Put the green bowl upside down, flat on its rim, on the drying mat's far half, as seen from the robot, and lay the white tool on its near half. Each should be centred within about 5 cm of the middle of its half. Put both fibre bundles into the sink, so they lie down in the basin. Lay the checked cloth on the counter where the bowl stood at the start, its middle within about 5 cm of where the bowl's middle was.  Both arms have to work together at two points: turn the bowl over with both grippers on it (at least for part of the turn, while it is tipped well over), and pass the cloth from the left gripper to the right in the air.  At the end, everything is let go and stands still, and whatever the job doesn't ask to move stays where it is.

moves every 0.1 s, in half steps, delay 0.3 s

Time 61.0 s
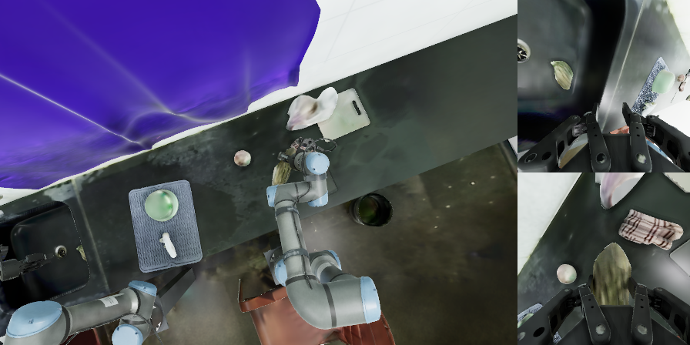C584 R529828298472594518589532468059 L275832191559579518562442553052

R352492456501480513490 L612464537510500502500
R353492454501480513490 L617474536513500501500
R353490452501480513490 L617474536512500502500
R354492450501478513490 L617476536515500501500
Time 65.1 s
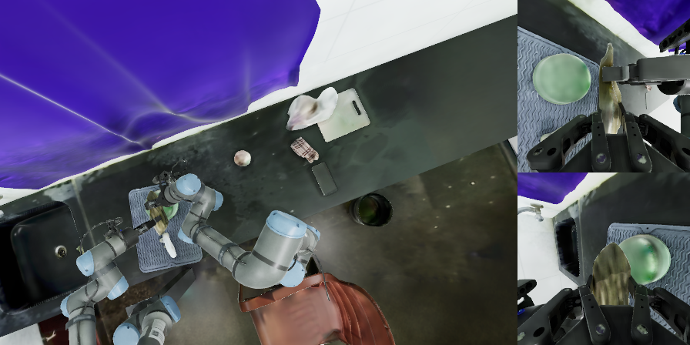C584 R387819247434570475565571526059 L395817235556568548566429524029

R500500500500500500529
R500500500500500500523
R500500500500500500511
hold
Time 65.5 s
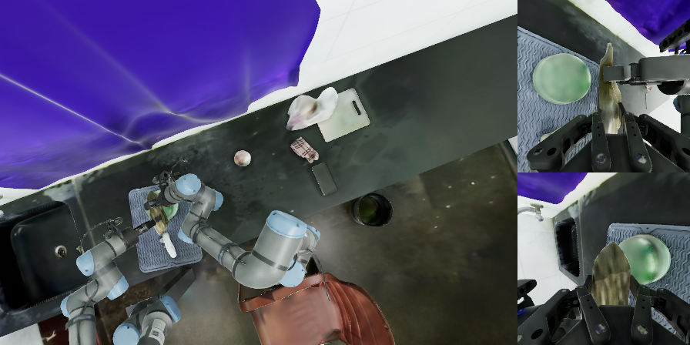C584 R387819247434570475565571526071 L395817235556568548566429524029

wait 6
R511488504
R522478509
R552448520
R575428529
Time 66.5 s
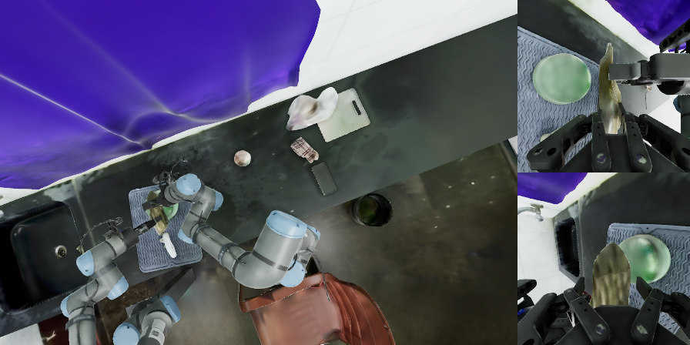C584 R388819247434570475565571526088 L395817235556568548566429524029

R597422537 L485502494
R603436540 L471504491500498500490
R582460532 L431508478499496502490
R558476522 L405512468499494504490
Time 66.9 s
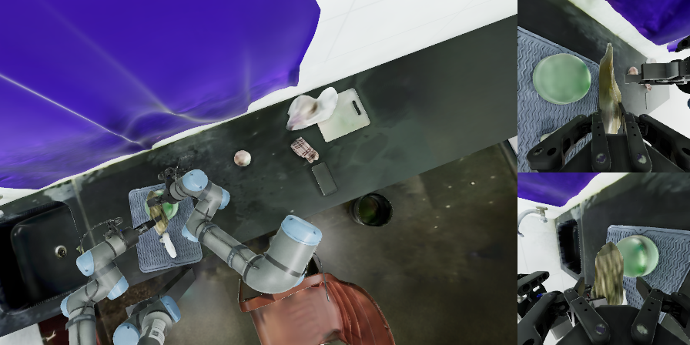C584 R397810251434570474565571526088 L394817235556568548566429524029

R527492508 L371516457499492504490
R514496503 L361518455499490504490
L349518452499490504490
L349516452498490506490
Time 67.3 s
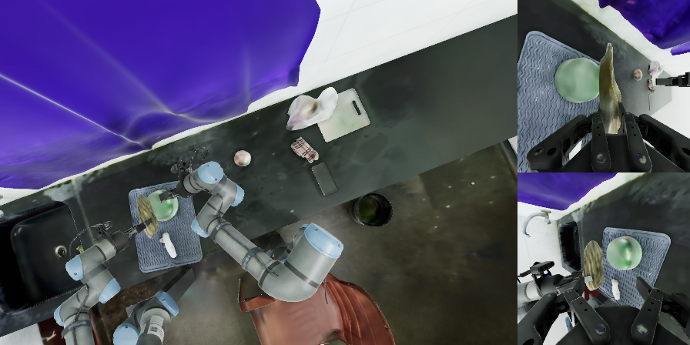C584 R411802256434570474565571526088 L381819231553569549566430526029

L350518451498490506490
L352518451498490506490
L352520451498490506490
L349518452497490503490
